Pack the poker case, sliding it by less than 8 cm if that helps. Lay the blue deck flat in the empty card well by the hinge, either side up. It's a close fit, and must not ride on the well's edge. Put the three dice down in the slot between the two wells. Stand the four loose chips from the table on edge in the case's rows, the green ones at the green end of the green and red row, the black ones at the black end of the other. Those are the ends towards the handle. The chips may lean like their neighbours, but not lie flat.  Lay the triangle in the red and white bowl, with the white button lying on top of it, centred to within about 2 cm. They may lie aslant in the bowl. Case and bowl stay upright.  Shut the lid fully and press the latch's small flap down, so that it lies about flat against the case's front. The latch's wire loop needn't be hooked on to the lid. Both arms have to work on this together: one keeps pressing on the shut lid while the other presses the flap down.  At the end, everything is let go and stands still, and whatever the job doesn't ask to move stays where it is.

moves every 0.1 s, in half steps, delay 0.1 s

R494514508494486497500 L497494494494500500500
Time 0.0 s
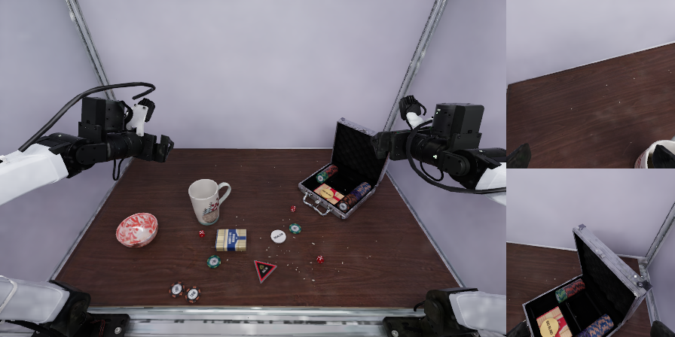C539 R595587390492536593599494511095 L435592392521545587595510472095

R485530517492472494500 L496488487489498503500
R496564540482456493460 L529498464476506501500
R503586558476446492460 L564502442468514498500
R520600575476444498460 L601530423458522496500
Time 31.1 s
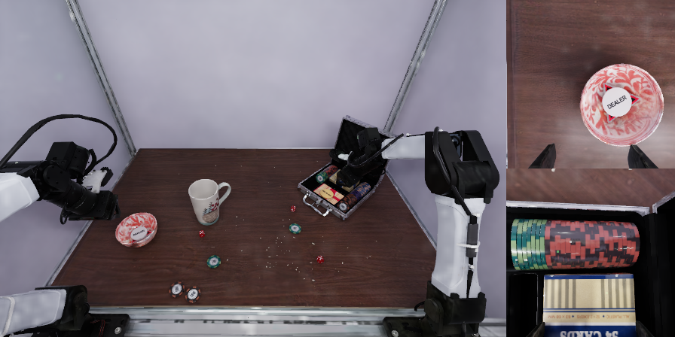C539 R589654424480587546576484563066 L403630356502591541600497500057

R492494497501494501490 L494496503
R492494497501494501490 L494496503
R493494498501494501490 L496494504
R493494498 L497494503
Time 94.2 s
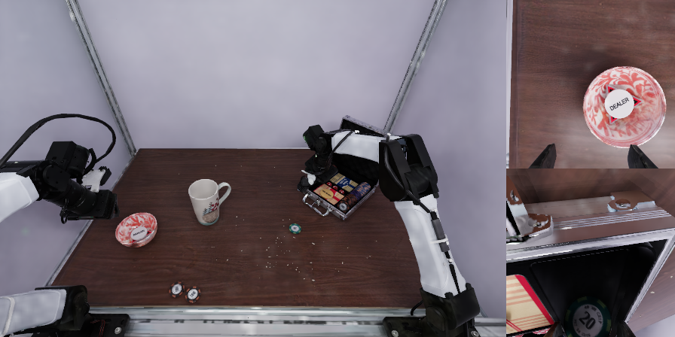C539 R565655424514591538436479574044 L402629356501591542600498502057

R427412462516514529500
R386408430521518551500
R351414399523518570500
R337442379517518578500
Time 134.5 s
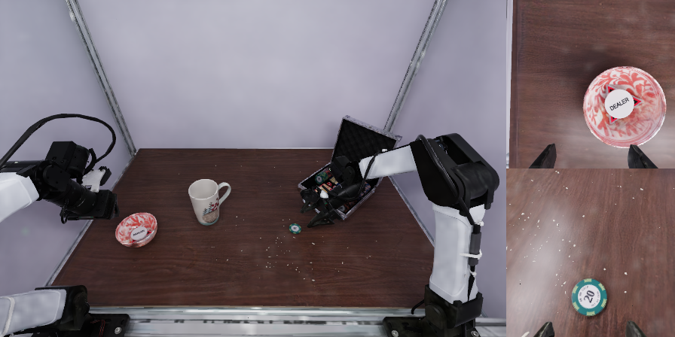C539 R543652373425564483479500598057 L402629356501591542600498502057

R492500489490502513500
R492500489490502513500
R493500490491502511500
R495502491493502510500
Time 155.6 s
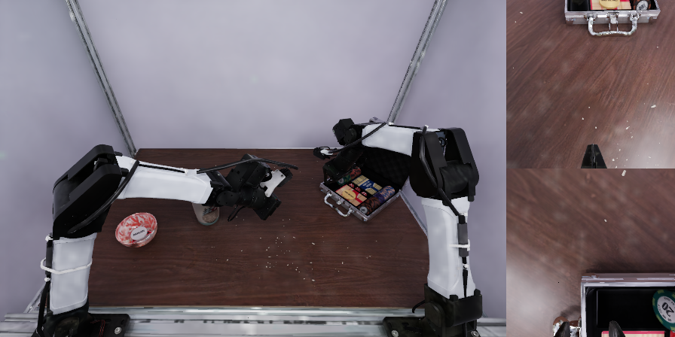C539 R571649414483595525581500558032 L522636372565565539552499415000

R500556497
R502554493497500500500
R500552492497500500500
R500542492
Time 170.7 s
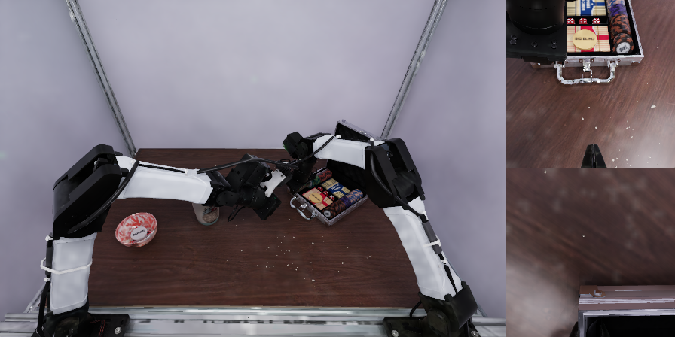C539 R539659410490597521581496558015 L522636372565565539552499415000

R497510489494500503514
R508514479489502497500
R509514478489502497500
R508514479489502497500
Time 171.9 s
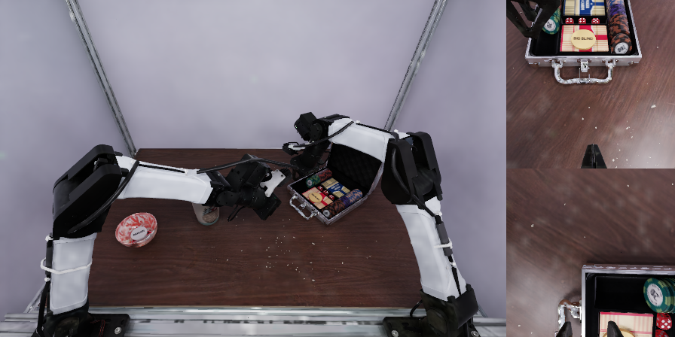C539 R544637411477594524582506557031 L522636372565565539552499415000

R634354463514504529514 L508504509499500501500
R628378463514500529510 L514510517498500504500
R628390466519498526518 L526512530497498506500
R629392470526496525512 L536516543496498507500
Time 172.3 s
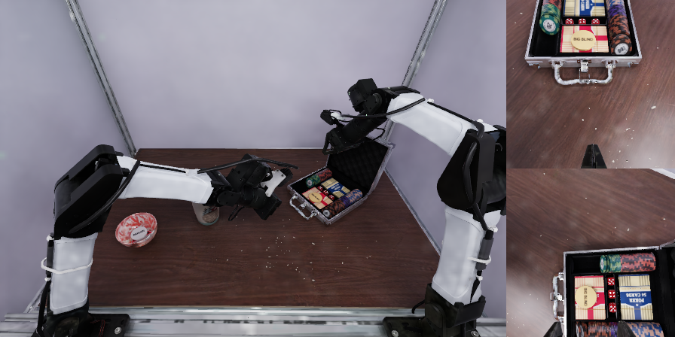C539 R566609409463584540585512552047 L523636373565565539552499415000

R638390476541496522516 L539518549494498508500
R643386485553494521509 L533520552494496508500
R657422488562496513507 L529520550494498508500
R667454492568498507500 L529520547494498508500
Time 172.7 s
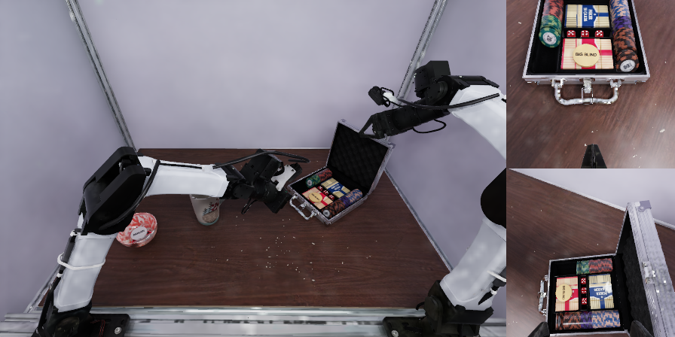C539 R591590406457568559586511550065 L531637380564566540553499415000

R630536492545500501500 L531514547496498507500
R589592495527500499500 L533510546498498504500
R535610497506496500500 L519510532
R504606493493494504500 L504512518497500506500
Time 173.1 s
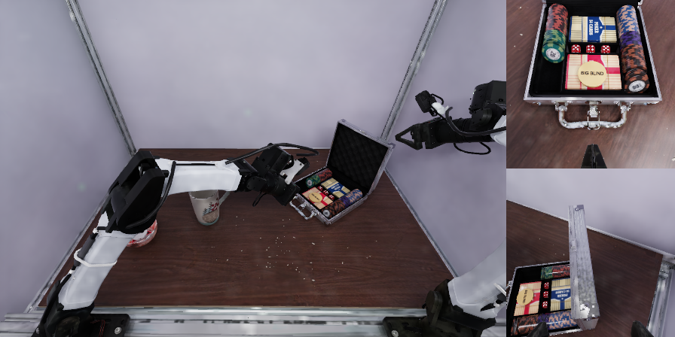C539 R613595402460553575589503546066 L537637386564565541554499416000

R500558497494496503500 L493512510496500507500
R500530500 L493510507497500506500
R503518500 L494508508
R501518499 L494510508
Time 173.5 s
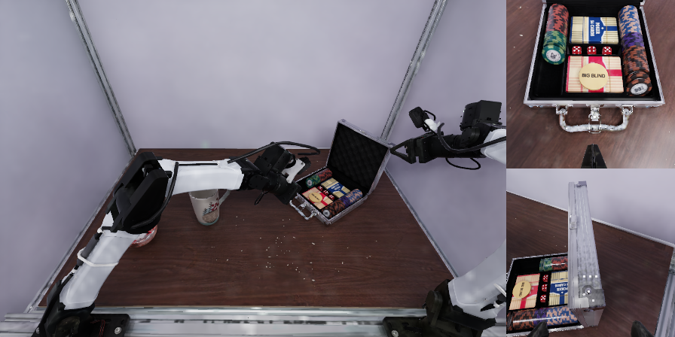C539 R613602402458553574588504548066 L538638387563566540554499416000

R502520496493498501500 L496508507
R502522496493500501500 L497506506
R502522496491500503500
R502522496491500503500
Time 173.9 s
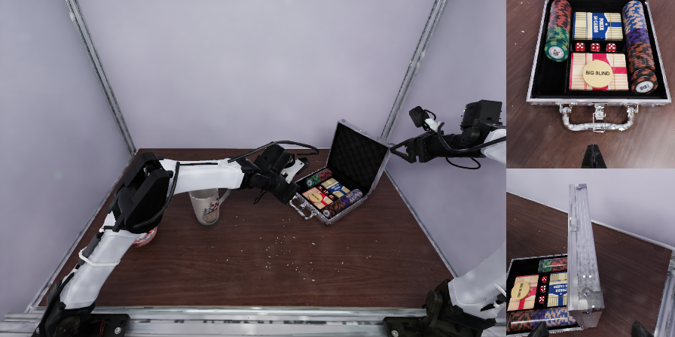C539 R613602402458552574588503548066 L537639388562568540554500416000

R500518497493500501500 L504498499
R500516497493500501500 L503496500
R499514499494500503500 L503498500
R499510499
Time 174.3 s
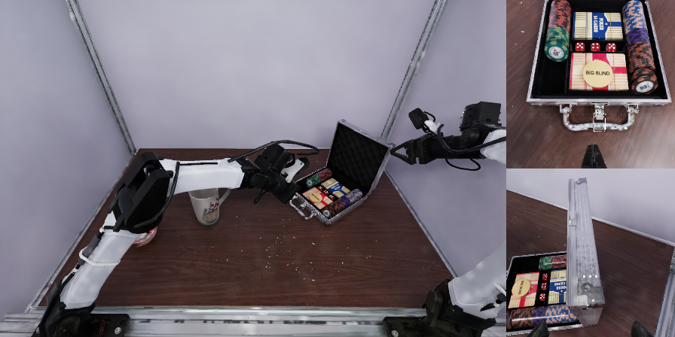C539 R613604401458554573588504548066 L537639388562568540554500416000

hold
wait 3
R497502520504504499500
R492504541509506495500
R476518559512504489490
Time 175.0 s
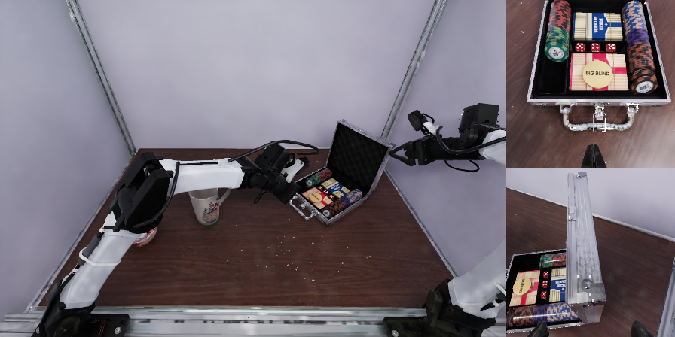C539 R613605402457554572588505548066 L537639388562568540554500416000

R463528571515504483490
R440522538522494468484
R429508504529488455490
R426494474538484447500
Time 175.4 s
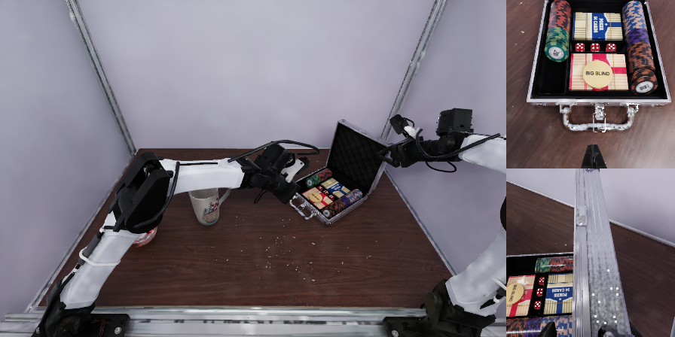C539 R605613407457555572585498552050 L537639388562568540554500416000

R420478460547480442500
R420480457549478442505
R426490463552478442505
R434504469552480442506
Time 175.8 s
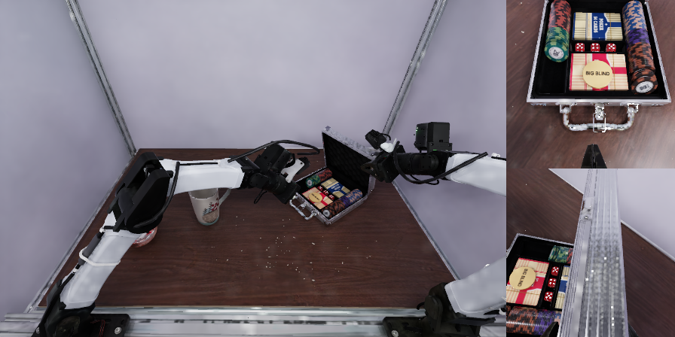C539 R590617398459555573574473562050 L537639388562568540554500416000

R440510475552482442500
R445518478554482443500
R449520482555482445500
R461522488553484449500
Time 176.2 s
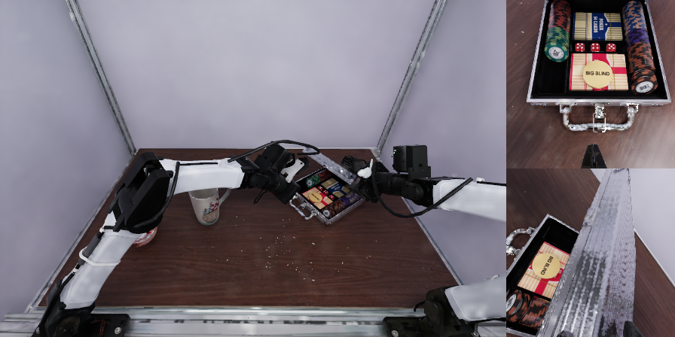C539 R577627389460555573553448567054 L537639388562568540554500416000

R466518494552486453500
R476508504550490460500
R481508509546490467500
R487508512542492471500
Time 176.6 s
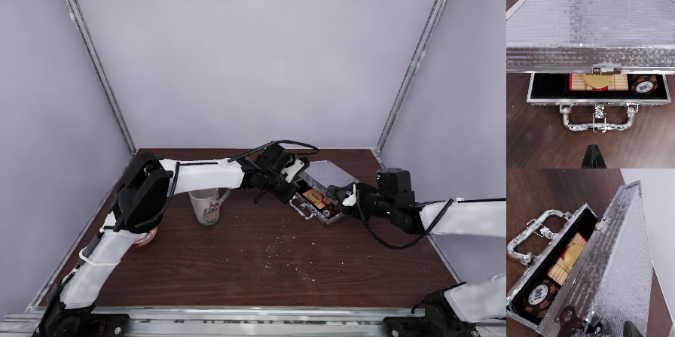C539 R570638382461554575530431566054 L537639388562568540554500416000

R490504515539494474500
R491506514532496478500
R493508510524498482500
R495490515521500491500
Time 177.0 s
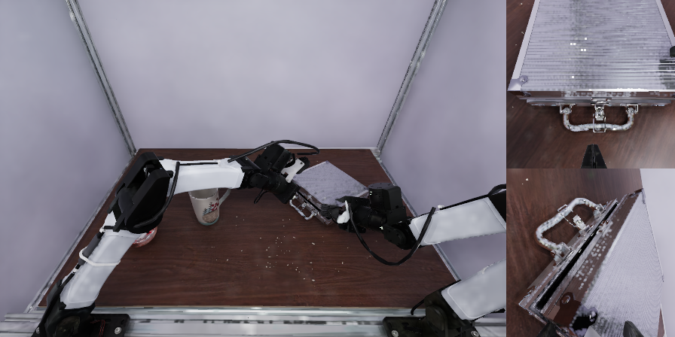C539 R568648379463555575515424563054 L537639388562567540554500416000

R497474520521502496500
R505468514518504499500
R511472506516504499500
R516474499514506500500
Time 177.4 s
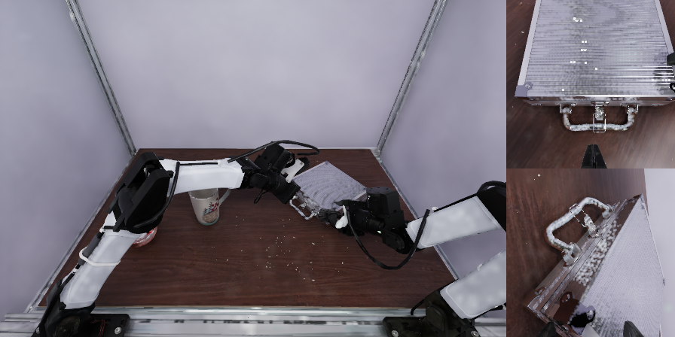C539 R568649378463554575511422562054 L537639388562567540554500416000

R519472493514506500500
R520468492514506500500
R523470489511504500500
R527462488513506499500
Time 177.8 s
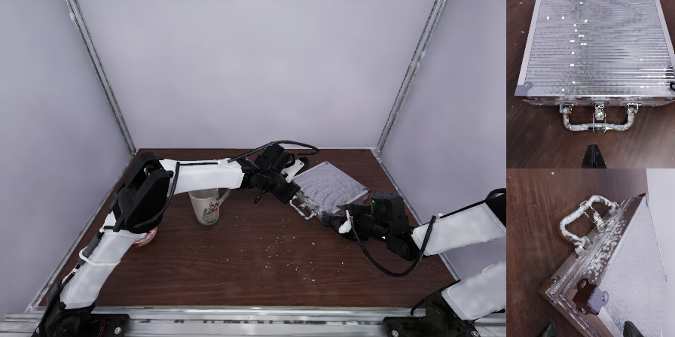C539 R570649374463554576511422561054 L537639388562567540554500416000

R530460485513506502500
R520468489511504500500
R514478497508504500500
R506490503
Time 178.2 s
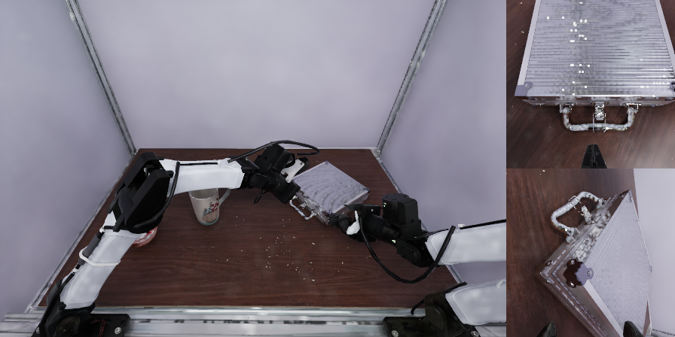C539 R573645372464550579513419557054 L537639388562567540554500416000

R504494504
R504492504
R503492506
R503490506
R503490506
R504490507
R503490506
R503490506
R501490504
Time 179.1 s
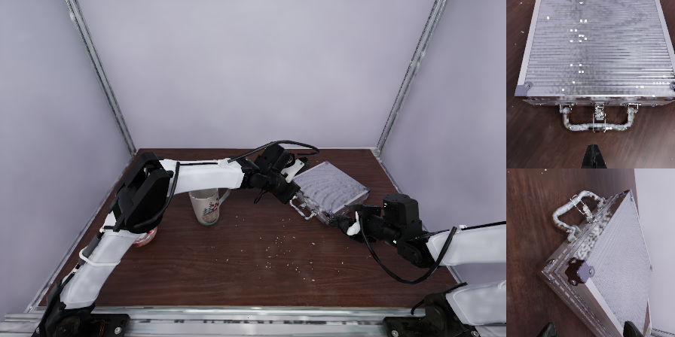C539 R573645372464550579512419557054 L537639388562567540554500416000

R501492504
R501494504
R500496503
hold
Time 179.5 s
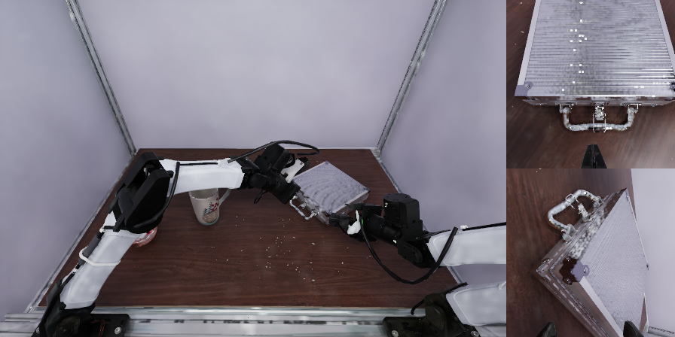C539 R574644372465549580513418556054 L537639388562567540554500416000

hold
R509508483484502501500 L517512503
R519516462470504501500 L534528506501498499500
R526510469447522512500 L548556512
R527506485426538524500 L555568517503496494500
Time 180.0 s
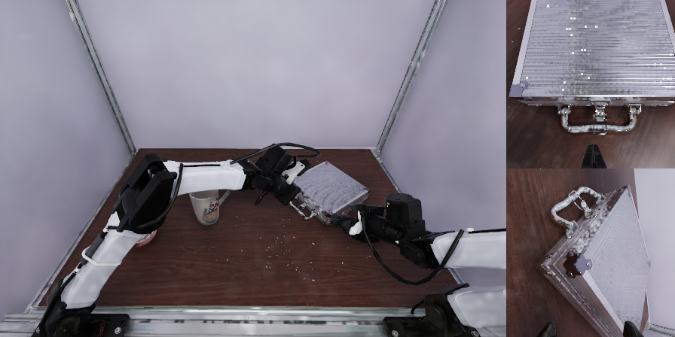C539 R575644370466552579513420558054 L538643389562568539554500416000

R521502510410556533489 L542560515503496494500
R522510517402568536489 L528540515503496494500
R522524515396576533472 L517502517504494493500
R524528513396582530479 L518472519507494490500
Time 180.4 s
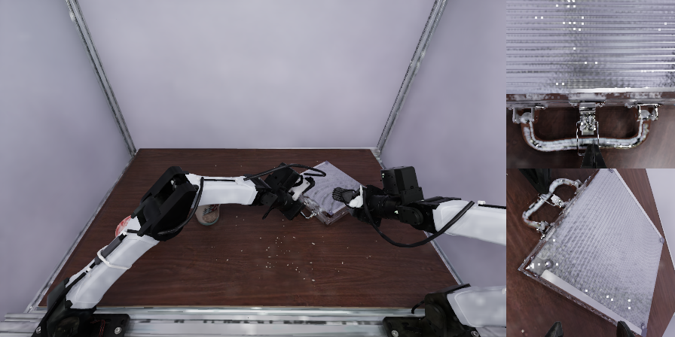C539 R577637376472566570534438571044 L543658387560571536552499415000

R527526513399588522471 L515460522507494490500
R527524510401594518484 L514460520507494490500
R525524512406596512483 L511468517506494492500
R525524512409596506494 L508472514504494493500
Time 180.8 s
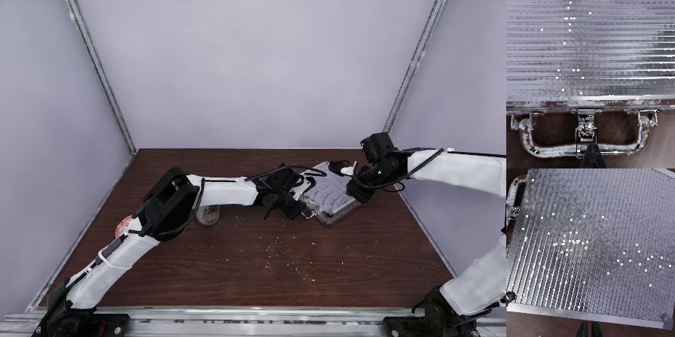C539 R578637388485589543570479568003 L544658388561570537552499415000

R522526517424584501500 L508474514504496493500
R516526523438574499500 L507480510503496494500
R512534513458550499500 L503490506
R510540507475530499500
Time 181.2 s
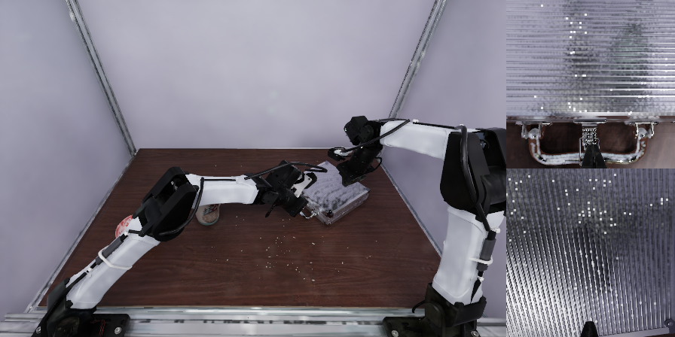C539 R579639400493597521590497543000 L545655390562567540554499416000

R510544490482516498500
R509540486487510498500
R509538483489508497500
R509538478489506497500
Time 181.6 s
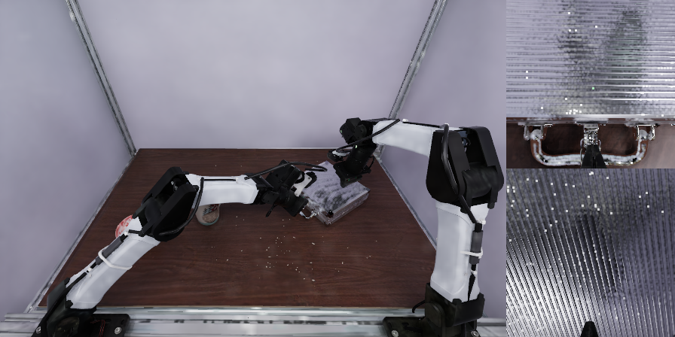C539 R579643402494598517593499536000 L545655390562567540555499416000

R509540475487506498500
R509538475487506498500
R509534478487506498500
R509532478490506498500
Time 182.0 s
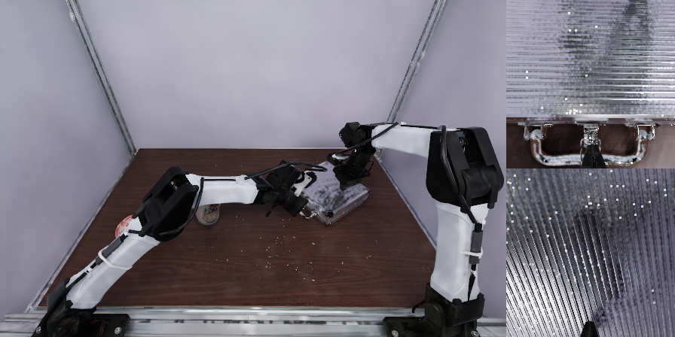C539 R580646401495598517593499536000 L545655390562567540555499416000

R509534475487506498500
R509538469486506497500
R509536469486506497500
R511536471484506498500
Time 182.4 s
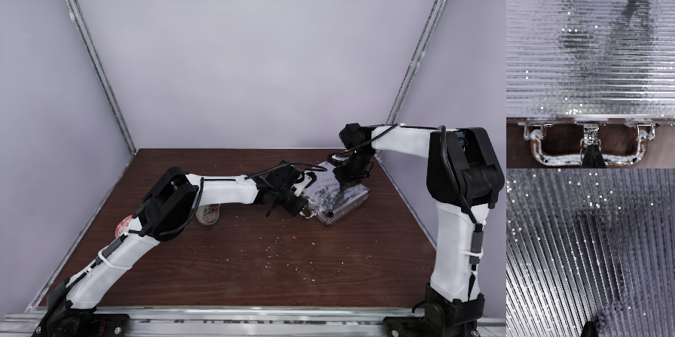C539 R580647401494598518593499536000 L545655390562567540555499416000

R511536471483506497500
R511536471483506497500
R511536471483506497500
R511536471483506497500
R511536471483506497500
R511536471483506497500
R511544471486506497500 L501510501
R509554472487506498500 L503520503
R512564463484506498500 L504528504
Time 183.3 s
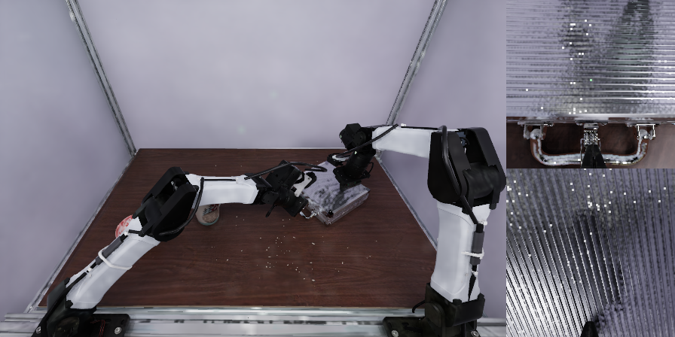C539 R580647401494598519593499536000 L545655390562567540555499416000

R514572456480506497500 L504540504
R514572456479506495500 L501538504
R514572456476506495500 L500530503
R514572456473506495500 L499518501
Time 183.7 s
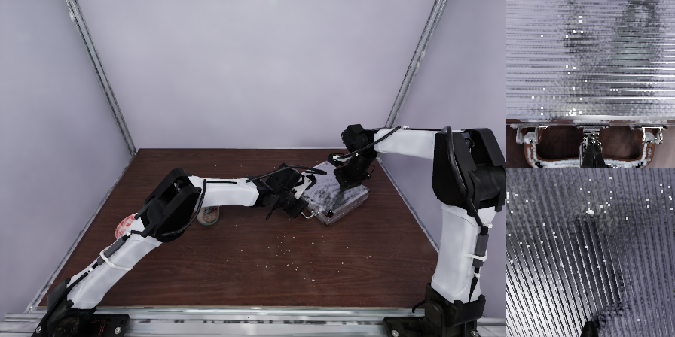C539 R580647401493597522593498536000 L546658390563567540555499416000

R514572456473506495500 L499514501
R514572456473506495500 L499516501
R514572456473506495500 L499516501
R514572456473506495500 L499512501
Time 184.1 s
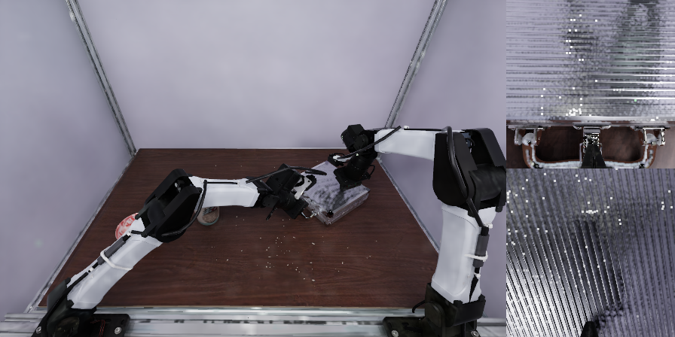C539 R580647401493597523593498536000 L546658390563567540555499416000

R512572455473506495500 L497510500
R514572456473506495500 L497506500
R512572455473506495500
R512572455473506495500
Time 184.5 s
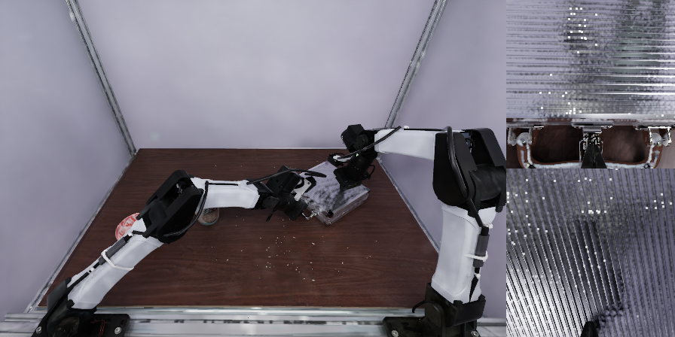C539 R580647401493597523593498536000 L546660390562567540555499416000

R514572456473506495500 L499496501
R514572456473506495500
R514572456473506495500
R514572456473506495500
R514572456473506495500
R514572456473506495500
R514572456473506495500
R514572456473506495500
R514572456473506495500
R514572456473506495500
R514572456473506495500 L501496501
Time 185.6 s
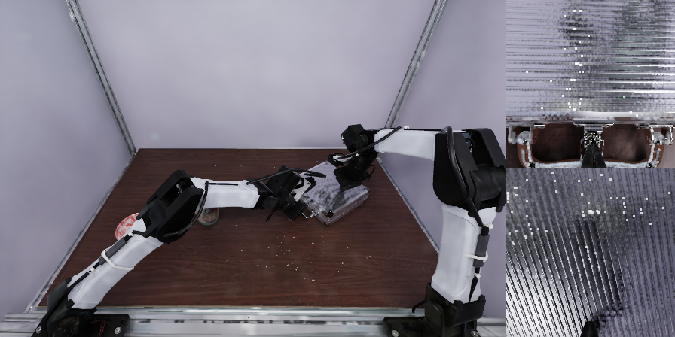C539 R580647401493597523593498536000 L546660390562568540555499416000

R514572456473506495500 L501494501
R512572455473506495500 L501494501
R512572455473506495500 L501494501
R514572456473506495500 L506504503
R514572456473506495500 L507512504500500500500
R514572456473506495500 L511516509
R514572456473506495500 L514524509500502503500
R514572456473506495500 L517524512
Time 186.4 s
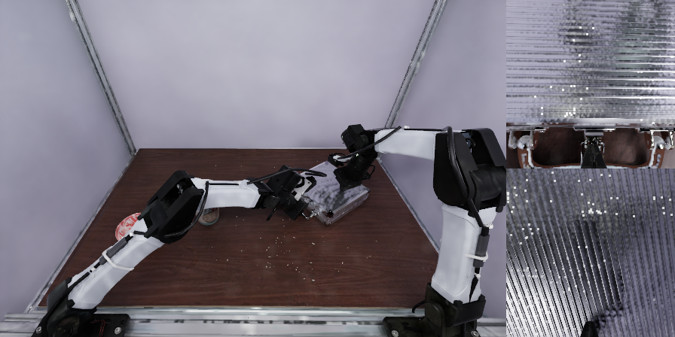C539 R580647401493597523593498536000 L546660391562568540555499416000

R514572456473506495500 L519524515500500500500
R514572456473506495500 L517520512
R512572455472506494500 L515512510
R511572454470504495500 L514510509506500494500
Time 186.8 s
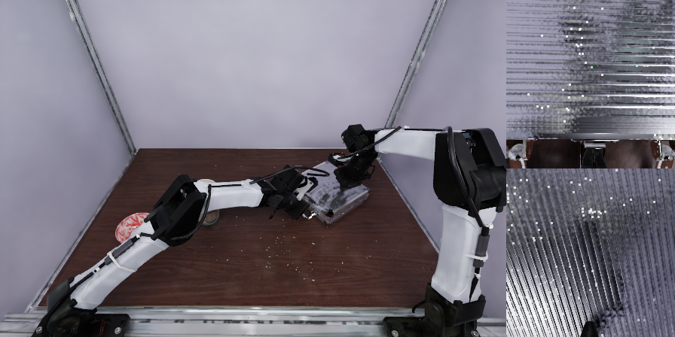C539 R580647401493597523593498535000 L547662392560570539555499416000

R511572454470504495500 L514510509504500493500
R511572454470504495500 L513510507504502493500
R511572454470504495500 L514510509504502493500
R511572454470504495500 L514510509504500493500
R511572454470504495500 L514510509506500494500
R511572454470504495500 L508500506506500494500
R511572454470504495500 L504490502506500494500
R514556445466504494500 L499474496503502494500
R516542438462504492500 L493458493503502494500
R514512442461504493500 L488432487503502494500
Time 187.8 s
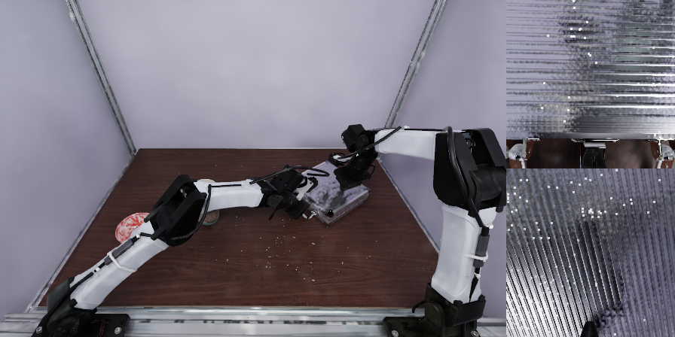C539 R580647401493597523593498535000 L547662392560570539555499416000

R511482451462504492500 L482408484504500496500
R512452447466504494514 L465384472506500494524
R511426451477504497510 L454366464507500490524
R517414431483504497533 L449380458506502492540
